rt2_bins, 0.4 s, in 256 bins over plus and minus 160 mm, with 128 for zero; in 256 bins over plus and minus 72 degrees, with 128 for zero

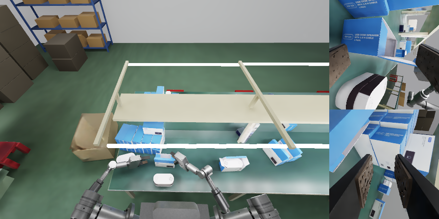R 436 -9 234, 65 63 -43, 24 37 90, 25. L 425 211 143, 34 -87 -35, 11 -33 94, 78. Camera -63 32 1364, 66 2 -75, 2 -100 -1

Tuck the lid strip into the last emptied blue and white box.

0 125 154 132 164 141 120 177 152 127 132 112 157 147 0
